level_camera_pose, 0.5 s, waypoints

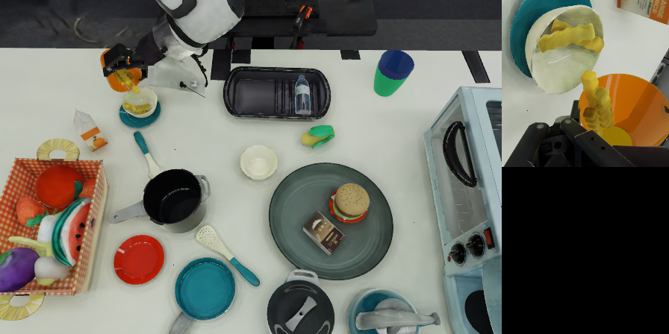R -294 657 568, -77 63 2, -59 -71 -39, 76. Camera 749, 0 89 45, 100 0 0
R427664392423563502441429461076

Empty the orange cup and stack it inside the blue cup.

R428665392424565503439429464036
